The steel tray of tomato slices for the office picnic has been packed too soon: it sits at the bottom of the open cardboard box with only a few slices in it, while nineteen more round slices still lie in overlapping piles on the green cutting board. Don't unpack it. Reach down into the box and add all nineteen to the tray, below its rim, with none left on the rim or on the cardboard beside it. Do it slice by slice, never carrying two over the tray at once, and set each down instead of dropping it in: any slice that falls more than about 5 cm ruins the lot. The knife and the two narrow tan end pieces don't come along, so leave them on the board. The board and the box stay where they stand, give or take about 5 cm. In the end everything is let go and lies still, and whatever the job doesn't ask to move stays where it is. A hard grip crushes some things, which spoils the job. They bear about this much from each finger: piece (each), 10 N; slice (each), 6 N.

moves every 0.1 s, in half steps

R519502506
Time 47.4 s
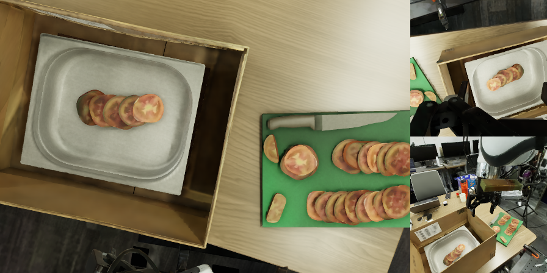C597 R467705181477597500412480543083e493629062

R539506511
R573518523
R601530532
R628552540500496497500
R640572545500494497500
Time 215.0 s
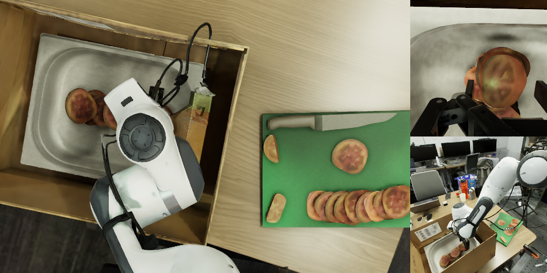C597 R460796225490600498481496402070e503654145

R507356490494518497500
R508334485494524497500
R512322481493530496500
R517318478493534496500
R531322474493538496509
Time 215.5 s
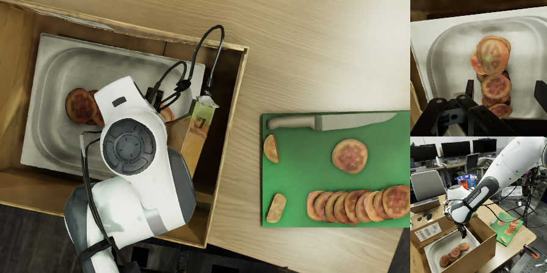C597 R462766225492600498467496406071e501641130

R545328474494542497509
R573348469493550499507
R597366467493554499500
R626406462493560499500
R644438460493562499500
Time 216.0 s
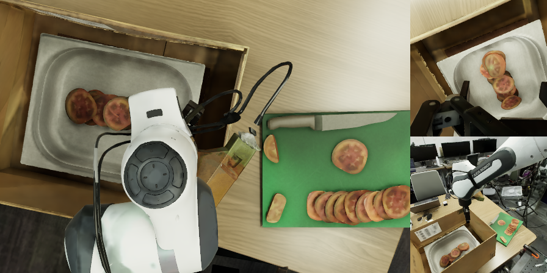C597 R476742222494600498443495418079e499631114

R654472458493566499500
R656490458494570500500
R654506458494572500500
R651516461496572502500
R644532466496570502500
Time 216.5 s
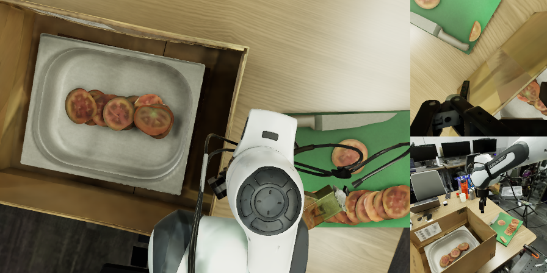C597 R509740215497600497414496449079e502629106

R642544472499570501500
R636564480500566500500
R634580486501564499500
R626602492501558499500
R623618495500554497500
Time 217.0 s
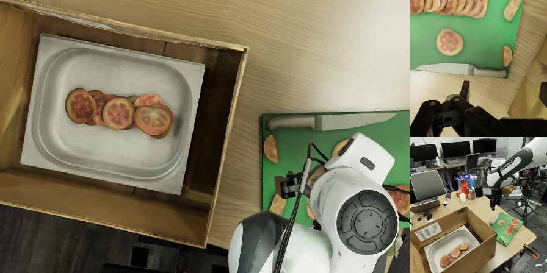C597 R538752206496600497400496491079e509630108

R612636499500548497500
R605648503500544497500
R591658507500538497500
R580666510500534497500
R562662512500528497500
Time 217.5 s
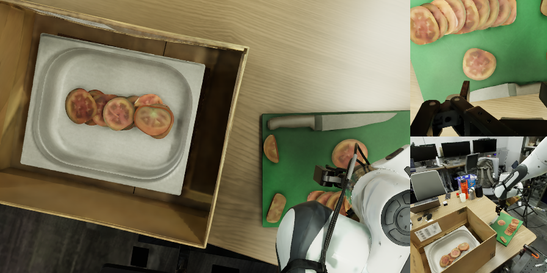C597 R556777202497600498401497516079e520637119

R549656517499524499500
R537636522499518499500
R530620527500514497500
R523596529500508497500
R518578527498504496500
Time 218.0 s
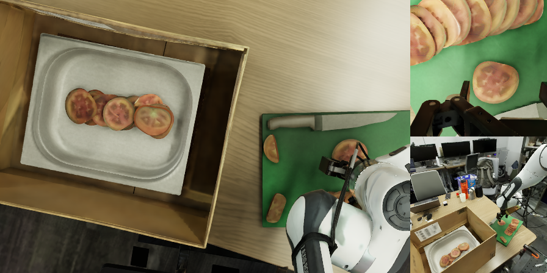C597 R560797201496600498403497526079e529647130

R516552528
R514534526
R513520525
R512516522
R512514519
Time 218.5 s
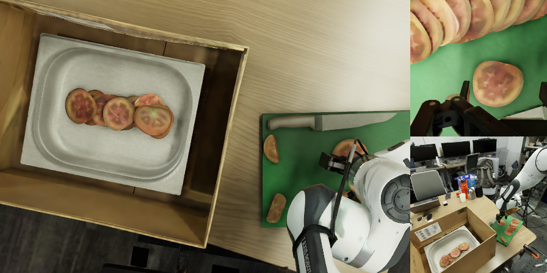C597 R560801202496600498403497526079e530651133

R512516516
R509516514
R506514511
R503510506
R503504503
